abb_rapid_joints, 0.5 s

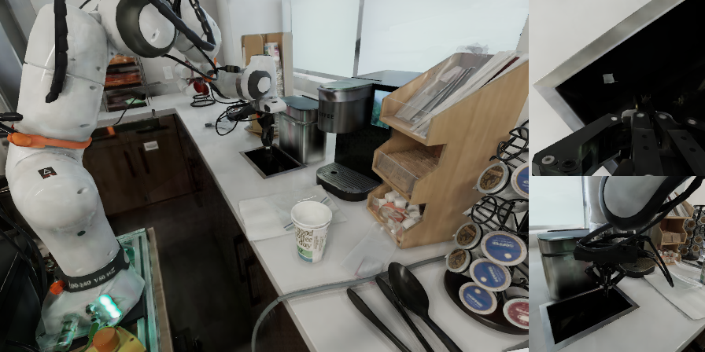R joints 21 28 7 -100 -5 129 68, 586 307 63, 0 0 -100, 61 79 0, 2. Camera 196 -546 480, 34 80 -49, 90 -43 -8
MoveAbsJ [21.3,28.2,7.1,-100.3,-5.0,128.7,68.2], vmax, fine, tool0;
g_MoveTo 2.5;

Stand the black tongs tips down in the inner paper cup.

MoveAbsJ [21.3,28.2,7.1,-100.3,-5.0,128.6,68.2], vmax, fine, tool0;
g_MoveTo 21.7;
